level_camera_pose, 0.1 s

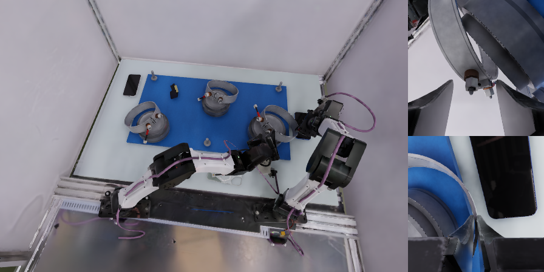R 417 880 499, -3 81 59, 87 30 -38, 5. L 254 827 439, 64 40 65, -65 74 18, 57. Camera 937, -1 88 47, 100 1 0
R604720375497581559587530462005 L563707360564540565435574518057

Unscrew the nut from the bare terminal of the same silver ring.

R604720375497581559587530462000 L564706360565539565436575518058
